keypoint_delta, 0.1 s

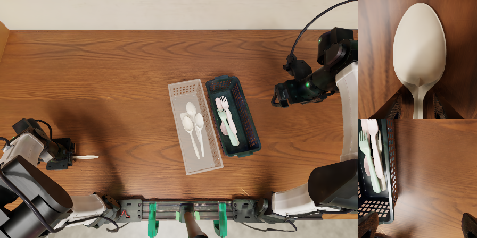R 327 580 259, -12 99 7, 98 10 19, 76. L -388 772 116, -1 100 0, -3 0 100, 30. Camera 786, 0 95 33, 100 0 0

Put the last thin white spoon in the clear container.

R500500500495500499504500501 L507505497507501478505500519
